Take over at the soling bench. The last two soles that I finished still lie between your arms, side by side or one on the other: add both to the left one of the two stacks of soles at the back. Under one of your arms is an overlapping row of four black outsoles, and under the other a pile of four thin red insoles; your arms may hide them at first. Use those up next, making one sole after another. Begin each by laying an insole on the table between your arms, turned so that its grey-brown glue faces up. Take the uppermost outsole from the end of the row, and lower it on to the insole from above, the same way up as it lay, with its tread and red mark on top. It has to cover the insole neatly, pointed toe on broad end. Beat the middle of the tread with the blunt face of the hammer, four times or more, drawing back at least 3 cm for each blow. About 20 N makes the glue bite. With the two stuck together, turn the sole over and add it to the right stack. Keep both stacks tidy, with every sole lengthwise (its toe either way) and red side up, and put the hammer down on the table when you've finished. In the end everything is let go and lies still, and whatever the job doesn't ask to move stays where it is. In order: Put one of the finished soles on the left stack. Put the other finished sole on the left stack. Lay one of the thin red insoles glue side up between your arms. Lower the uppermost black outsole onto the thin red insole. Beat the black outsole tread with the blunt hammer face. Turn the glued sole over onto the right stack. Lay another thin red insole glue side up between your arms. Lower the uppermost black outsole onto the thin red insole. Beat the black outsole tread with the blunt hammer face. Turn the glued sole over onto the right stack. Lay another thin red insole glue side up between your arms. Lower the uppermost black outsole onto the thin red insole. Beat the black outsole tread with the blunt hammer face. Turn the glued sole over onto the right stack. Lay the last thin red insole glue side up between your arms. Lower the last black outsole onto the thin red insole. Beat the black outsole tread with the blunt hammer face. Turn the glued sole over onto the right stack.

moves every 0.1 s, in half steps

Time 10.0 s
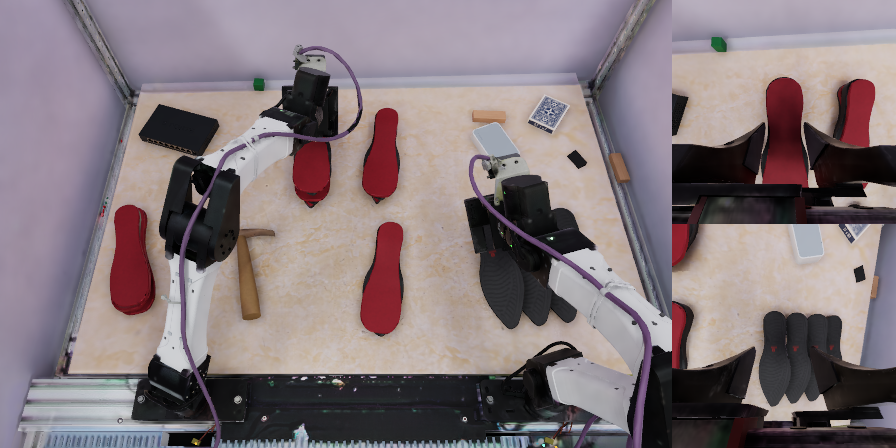C561 R569713368505569572597480512088 L478716435505561579600500494062

L499502496
L498502494
L498502494
L498502494
L498502494
L498502494
L498502494
L498502494
L498502494
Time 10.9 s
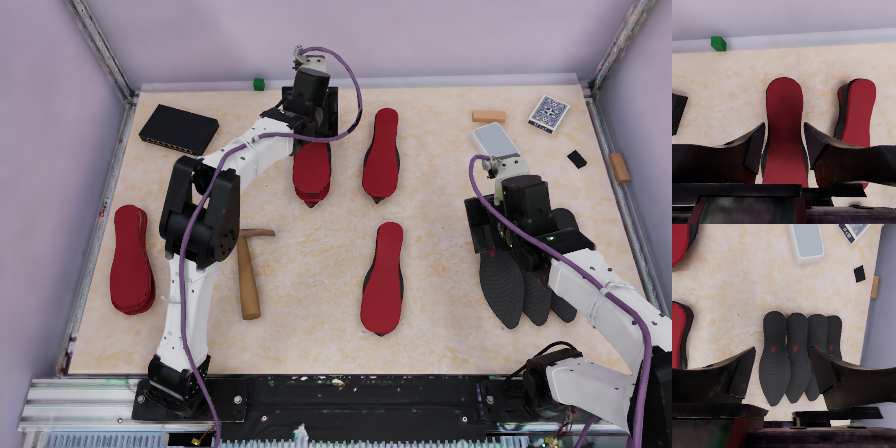C561 R569713368505569572597480512088 L478717434504561579600500494062

hold
L501496497
L500492500
L500492500
L500492500
L501502504
L498512508
L498520511
L496524512
